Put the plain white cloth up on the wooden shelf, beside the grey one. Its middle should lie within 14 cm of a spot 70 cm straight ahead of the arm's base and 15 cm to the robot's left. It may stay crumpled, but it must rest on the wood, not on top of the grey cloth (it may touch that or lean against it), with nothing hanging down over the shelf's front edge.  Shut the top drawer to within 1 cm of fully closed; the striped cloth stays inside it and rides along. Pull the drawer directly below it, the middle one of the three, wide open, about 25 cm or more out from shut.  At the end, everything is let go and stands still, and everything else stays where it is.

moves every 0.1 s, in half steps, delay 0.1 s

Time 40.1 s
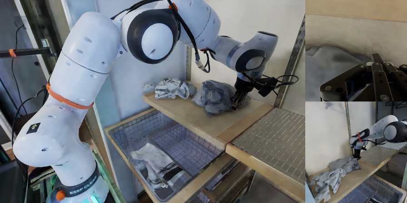C527 R598601412492598519421505439000e497504351

R469494510496506497500
R472494505496506497500
R476494499498506498500
R479494494498506498500
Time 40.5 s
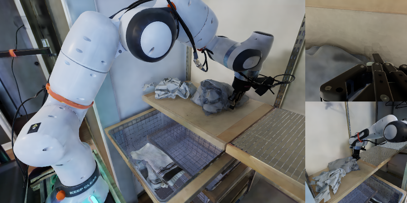C527 R597601414492598519421506439000e496503352

R481494492498506498500
R481496492498506498500
R481502492
R483508494
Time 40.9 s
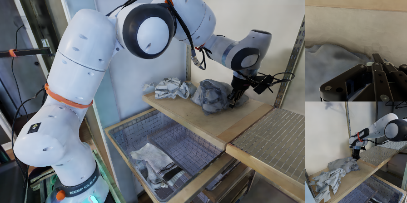C527 R596599413495598519419507442000e494501352

R489510495
R496510498
R502506502
R504502503
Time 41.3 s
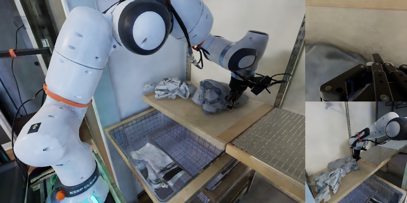C527 R594600412494598518419506442000e493499352

R507500505
R507498505
R507498505
R506498503
R506498503
R506498503
R504500503
R502502504
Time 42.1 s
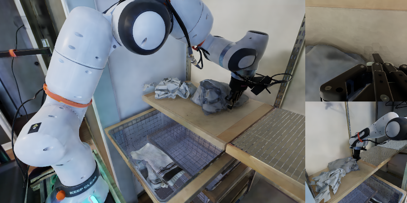C527 R594600412495598518419506442000e493499352

R502504504
R502504502
R502504502
hold
hold
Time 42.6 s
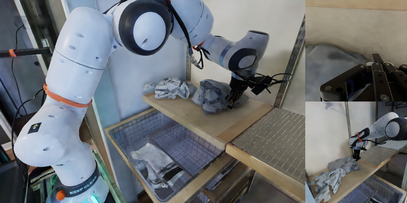C527 R595600413495598518419506442000e493500352

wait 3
R496498498
R506490483
R514482468
R521470455
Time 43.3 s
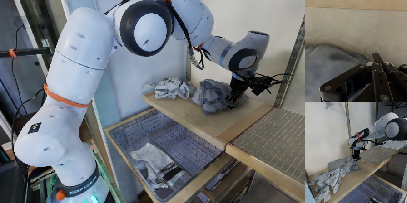C527 R596600412495598518419506442000e494500351

R524462447
R518434449
R509408457
R499374462
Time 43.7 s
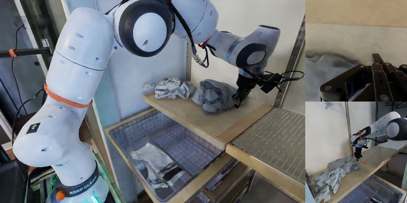C527 R600593405495598518419506442000e493499350

R490348465
R470340465
R449340464
R425378467
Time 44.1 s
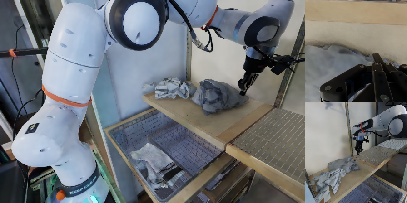C527 R599571402495598519419507442000e489495348

R410414471
R396446472
R406474473
R398488472
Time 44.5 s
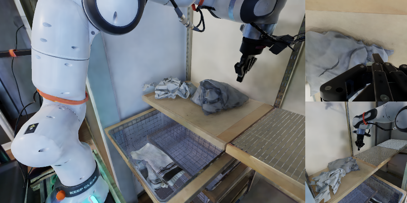C527 R590558400495598519419507442000e480487346

R390494471
R382496472
R398498474
R398498474
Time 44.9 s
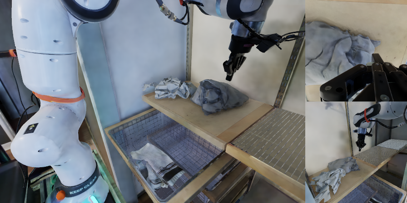C527 R577556399491598519419504441000e470481344

R396500472
R388500473
R404502473497502494500
R402502476497502494500
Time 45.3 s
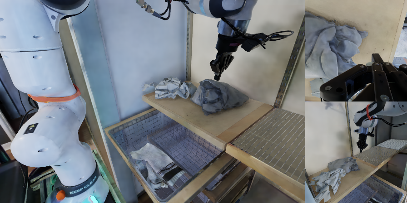C527 R564555398491598519419504441000e458477343

R399506478499502492500
R393508479499502492500
R407510479499502492500
R405510481497502492500
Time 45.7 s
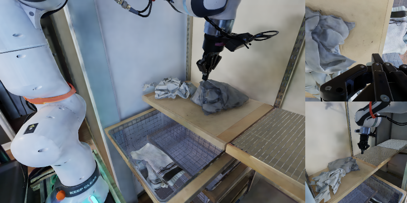C527 R551554398490598519419503441000e446474341

R402510486497502492500
R394512489497502494500
R410514489499502494500
R408516487497504494500
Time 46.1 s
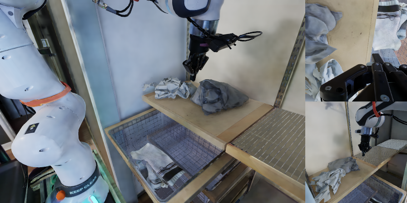C527 R539553398490598519420503440000e435473340

R404518487497506494500
R396520490498506496500
R410518491498506496500
R407520493496508497500
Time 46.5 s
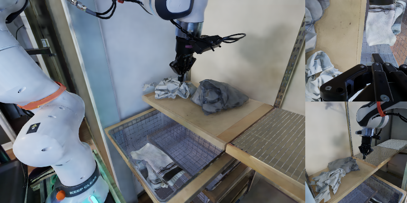C527 R527554399489598519421503439000e424474338

R405520493496508497500
R395524497496508498500
R408522493496508498500
R406522491496508498500
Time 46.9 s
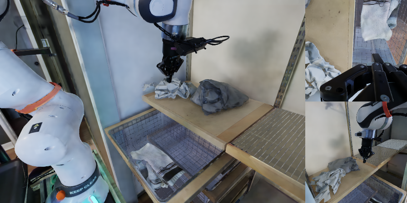C527 R515555402489597519420503440000e415476335

R404524489496508498500
R396526492496508500500
R410524489494508499500
R410524489494508499500
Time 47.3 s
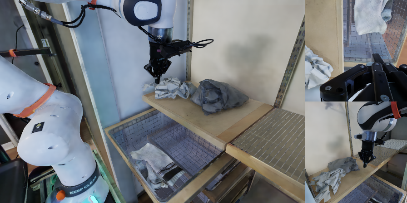C527 R502556404487597519420501440000e406478332

R406524491494508499500
R402526492496508498500
R416526490496508498500
R426526487496510497500
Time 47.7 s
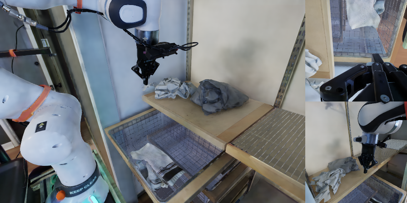C527 R489557406486597519420500439000e398482328

R436524486496510497500
R444524485496510498500
R452524484496508498500
R460524485496508498500
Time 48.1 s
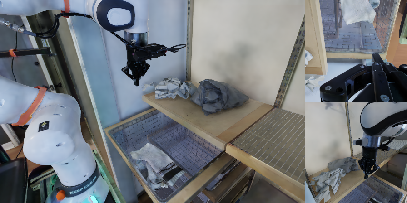C527 R481558407486597519420500440000e393486324

R468524484496508498500
R474522483494508497500
R476522483494508497500
R478522485496508497500
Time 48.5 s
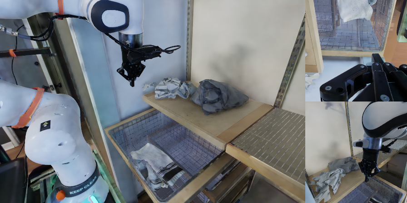C527 R476558407485597518420499440000e390488322

R478522485496510498500
R482522484496510498500
R488520481496508498500
R494520483496508497500
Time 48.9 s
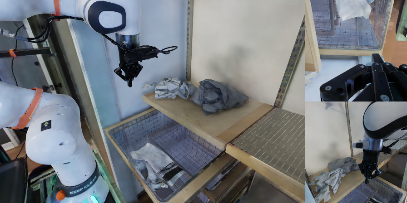C527 R474559408485597519420499440000e389489321

R496520482496508497500
R498520482496508497500
R498520482496508498500
R498518484496508497500
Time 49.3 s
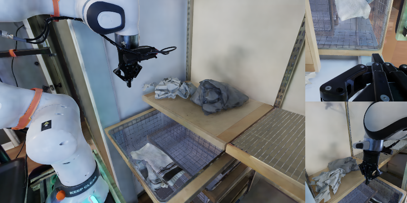C527 R473560407485597518419499441000e388489321

R503512488496506497500
R505506493
R508500497
R510498499
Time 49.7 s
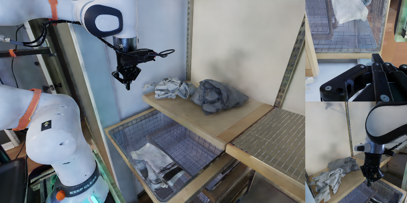C527 R472561405487598517418499443000e386491320

R510500501
R508500501
R506500501
R504500502
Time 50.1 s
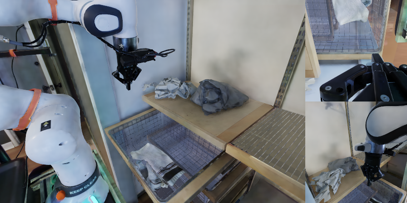C527 R473561405487598517417499444000e386491321

R504500502
hold
hold
hold
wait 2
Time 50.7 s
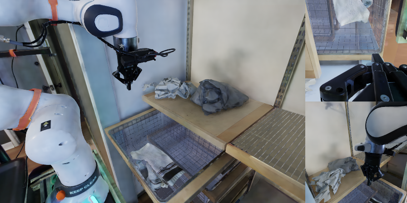C527 R474561405488598517417499444000e386491321

hold
R498496504
R498496502
R498496502
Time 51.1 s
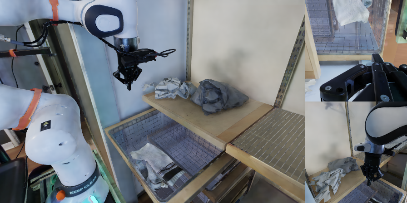C527 R474561405487598517417499444000e386491321

hold
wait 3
R487526490492500501500
R475550479484500502500
R464574468476500503500
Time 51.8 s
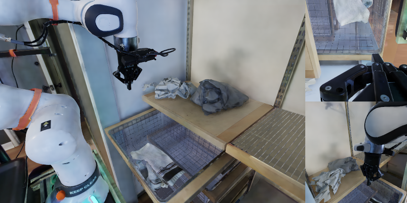C527 R473563405487598514418498442000e386490321

R455590459472504503500
R452594455470506502500
R465572464478506501500
R468570466478508501500
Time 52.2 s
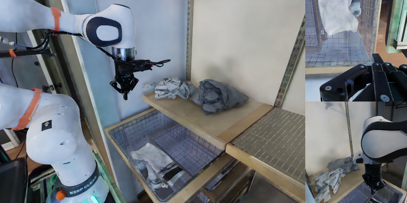C527 R467575400485599500419488442000e386490322

R470572465478508499500
R465584462474508499500
R472574465478508499500
R472578465478508499500
